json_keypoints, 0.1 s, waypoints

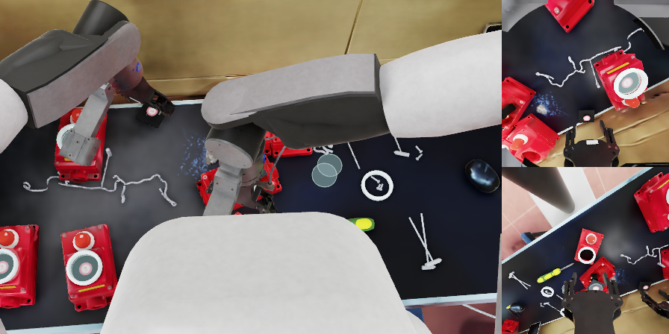R 319 11 101, 1 0 -100, 49 87 1, 65. L 533 157 49, 18 -10 -98, 51 86 1, 61. Camera 8 20 991, 39 -3 -92, -7 -100 0
{"right": {"points": [317.8, 10.6, 220.8, 298.3, -26.2, 100.6, 339.8, 47.7, 101.1]}, "left": {"points": [511.7, 169.3, 166.5, 553.8, 192.1, 49.3, 512.7, 122.8, 48.8]}}

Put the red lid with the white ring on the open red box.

{"right": {"points": [294.0, 18.5, 189.0, 275.2, -19.8, 68.9, 313.3, 57.1, 69.1]}, "left": {"points": [511.3, 169.6, 166.2, 553.0, 191.7, 49.0, 512.8, 123.6, 48.5]}}
